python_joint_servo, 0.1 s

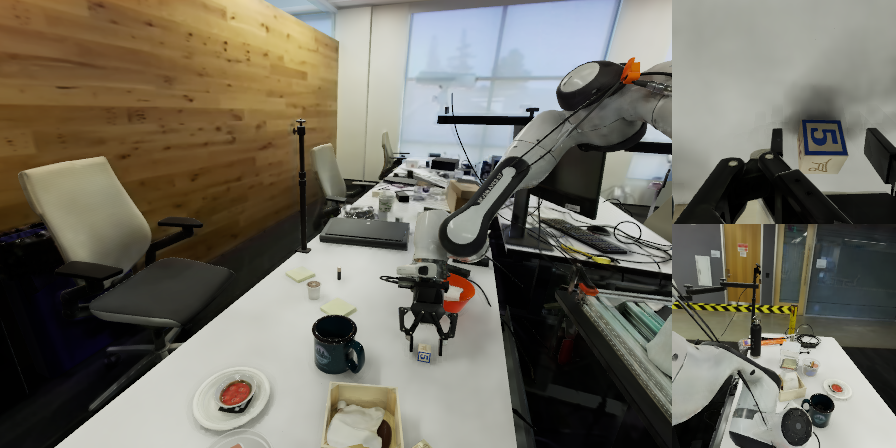R joints -79 67 41 -122 -36 148 -107, 422 -118 17, -3 53 -85, -100 -5 1, 63. Camera 474 556 564, 24 -91 -33, -97 -25 1
arm.servo_j([-1.383, 1.165, 0.716, -2.134, -0.623, 2.578, -1.859])
arm.gripper.move(0.063)

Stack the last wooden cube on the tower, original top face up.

arm.servo_j([-1.385, 1.167, 0.726, -2.124, -0.615, 2.571, -1.864])
